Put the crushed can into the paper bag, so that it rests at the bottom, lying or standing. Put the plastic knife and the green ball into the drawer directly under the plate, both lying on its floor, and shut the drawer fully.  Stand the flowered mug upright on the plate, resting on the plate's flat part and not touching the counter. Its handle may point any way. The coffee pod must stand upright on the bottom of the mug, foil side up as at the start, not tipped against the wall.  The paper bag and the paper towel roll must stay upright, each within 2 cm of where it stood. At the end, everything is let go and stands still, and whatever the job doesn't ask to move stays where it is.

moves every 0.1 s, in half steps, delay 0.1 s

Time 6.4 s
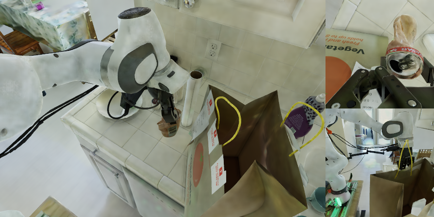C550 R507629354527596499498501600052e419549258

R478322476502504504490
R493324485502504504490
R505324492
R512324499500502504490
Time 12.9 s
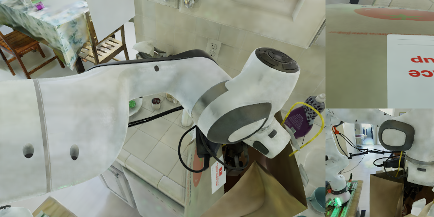C550 R542635318500600500506500600062e436550262

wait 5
R498470498
R498442498
R498398498498500500492
R498362498498500502492
R506336499498500498490
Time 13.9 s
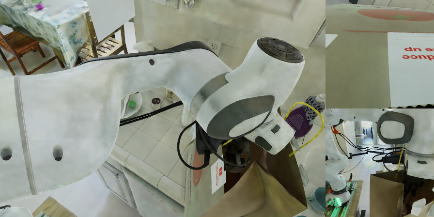C550 R541627317502600501506499600057e434549261

R514328499495500494495
R524334498495502486495
R532342495492502481500
R534372493490502481500
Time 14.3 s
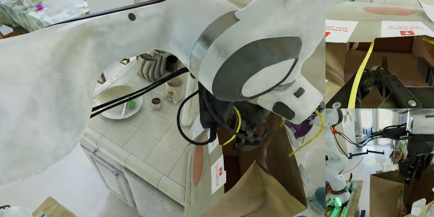C550 R542602318507600503506496600050e432549260

R531398491488502483500
R523438492489504491500
R517470492490504497500
R516488495490504499500
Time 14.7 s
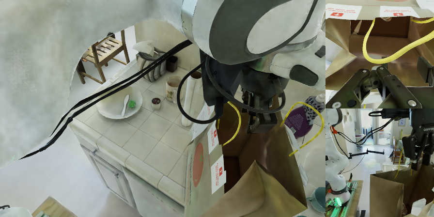C550 R545587318516599503505496600050e432549260

R514498495490504501500
R514498495490504501500
R514498495490504501500
R514498499492504501500
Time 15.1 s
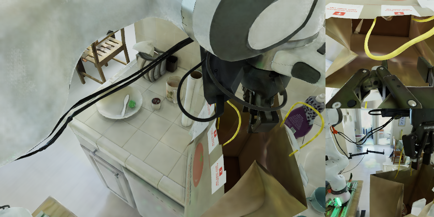C550 R545587317516599502505497600050e432549260

R510496501
R506496501
R502496500
R500496498
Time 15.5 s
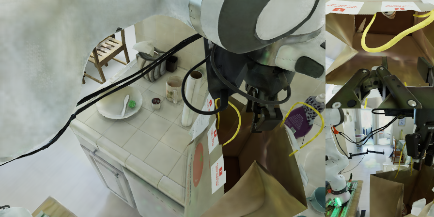C550 R547587317516599499507500600050e435550262

R498498496
R498500496
R498502496
R498502496
R498502496
R498502496
R498502496
R496502498
R496502498
R496502498
R496502498
R467498515500486504500
R439494531499474506500
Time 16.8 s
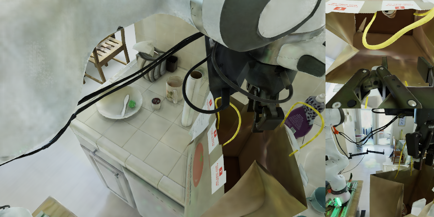C550 R547586317516599498507500600050e435550262

R397496557499458510500
R364496578499446514500
R343510588499440516500
R337524591497438516500
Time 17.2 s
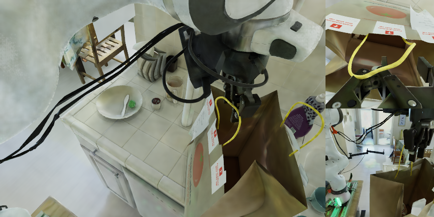C550 R533586324511599498489503599050e431549261

R341546586497440514500
R345564582497442512500
R352582575497448508500
R360594572496452504500
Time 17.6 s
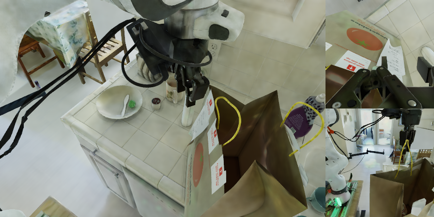C550 R510591338506600496461506592050e424549258

R368602574498454502500
R370608572498456502500
R372610569500458502500
R372610569500460500500
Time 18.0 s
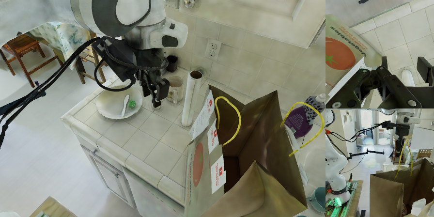C550 R489606348506599492442510581050e418549256

R371608565500462500500
R369608562500464500500
R368608556502468498500
R366608552502472498500
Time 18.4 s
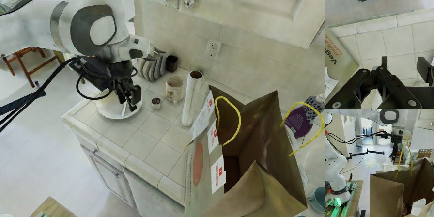C550 R470623358509599489428514568050e416549255

R363610544504476496500
R363610540503480494500
R362612532503484492500
R364614526505488490500
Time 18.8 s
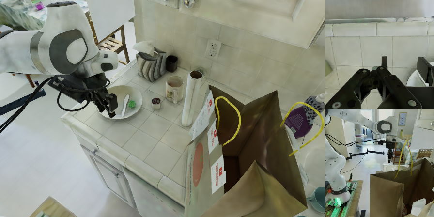C550 R449640363514598489420518557050e414549256

R365616520505492488500
R369616513505494486500
R372620509507496483500
R374622509509496483500
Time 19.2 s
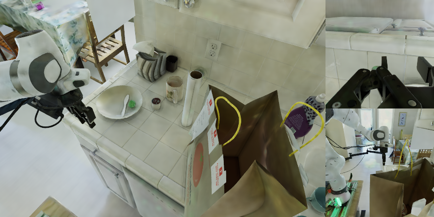C550 R429657364522597491418523553050e412550258

R385634512514496481500
R393644513518494480500
R419644517521494482500
R437642518523492486500
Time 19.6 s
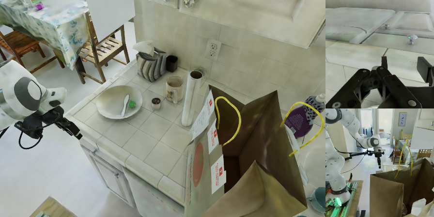C550 R414676363536593498421532552050e413550266

R462630521523492490500
R476622522524492494500
R484618521524492494500
R490618521524494494500
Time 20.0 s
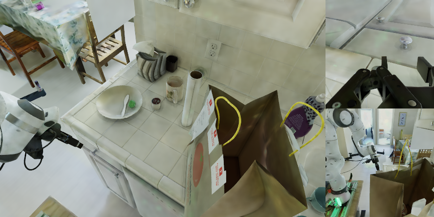C550 R411694364546588512421534551050e420553282

R500626524520494494500
R510632527516496497500
R521622532510498499500
R527612538
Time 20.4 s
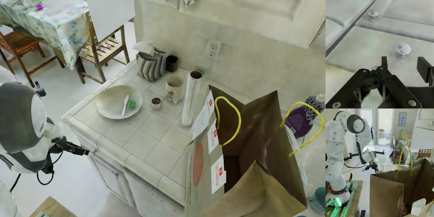C550 R413710366549584523421532551050e427560297

R526592540
R521576538
R509552531
R500534524
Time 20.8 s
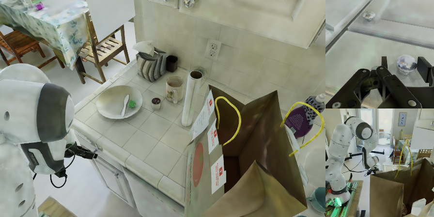C550 R419722369549584524420531552050e432567308

R494520519
R491512517
R493508515
R495508514
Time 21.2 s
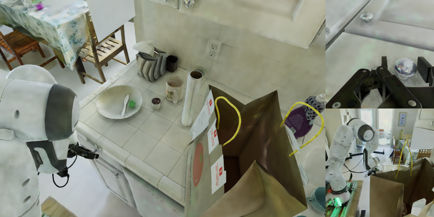C550 R419724370548584524420531552050e433570310

R495510512502500500460
R497508508500500500460
R498506504500500500460
R498504502500500500463
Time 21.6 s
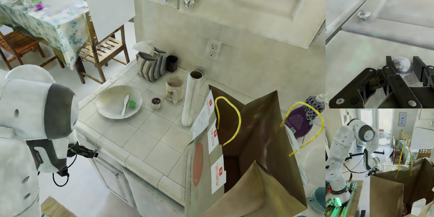C550 R418725371549584524421531552035e432570311

R496504502500500502466
R496504502500500502466
R496504502500500502466
R496504502
R496504502
R496504502
R496504502
R496504502
R496504502
R496504502
R496504502
R496504502
R496504502
R496504502
R496504502
R496504502
R496504502
R496504502
R496504502
R496504502
R478504476496502504490
R461504449494502505490
R441504417491504507490
R420504387487504509490
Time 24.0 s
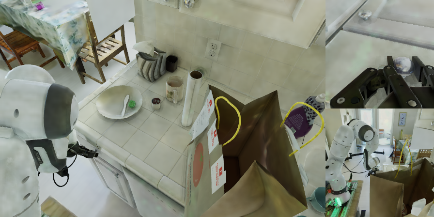C550 R418725370550583524421532552034e431570311

R404504362485506511490
R394504349483506514490
R392504347483506516490
R395504351483506516490
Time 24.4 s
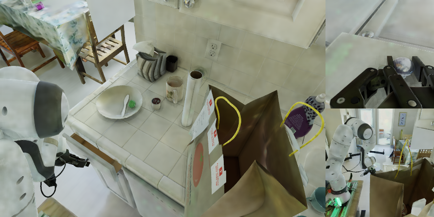C550 R410725357549585520422533553034e427568309

R397504356483506518490
R399504358483506518490
R406504370483504518490
R413504379485504517490
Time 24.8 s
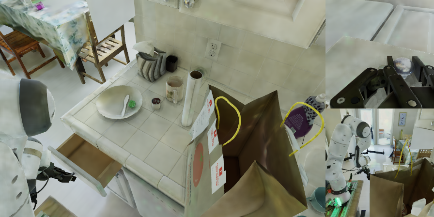C550 R399725340547587514422534553034e423566306

R434504409487504515490
R450502436491502515490
R471502468491502513490
R485502491493502513490
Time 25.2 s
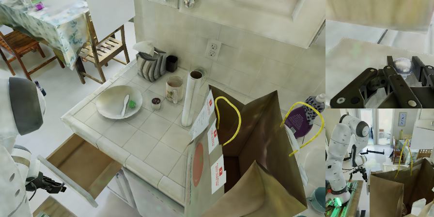C550 R392725331546588511422534553034e420565305

R487502493493502513521
R487502493493502513521
R487502493493502513521
R493500493493502509515
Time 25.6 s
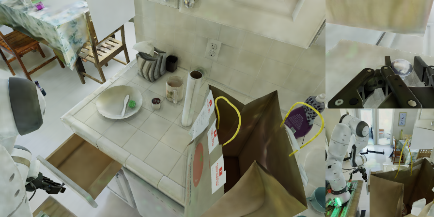C550 R391725330544589511421532553045e420565305

R499498494495502506505
R503498494494500503500
R505496494
R505496494
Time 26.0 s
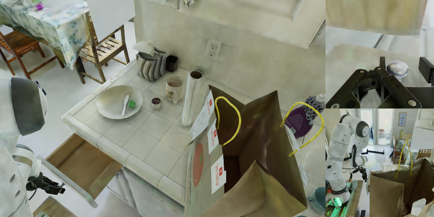C550 R390726330541591509421531553055e420565305

R503496494
R502496496
R502496496
R502496498
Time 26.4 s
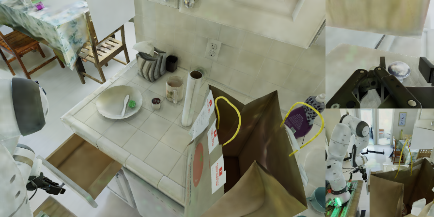C550 R390726330541591507421531552055e421565305

R502494498
R502494500
R502496502
R502496502
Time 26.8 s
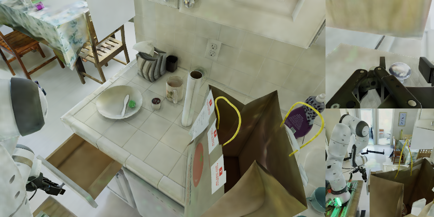C550 R390726329541591508421532552055e421565304

hold
hold
hold
hold
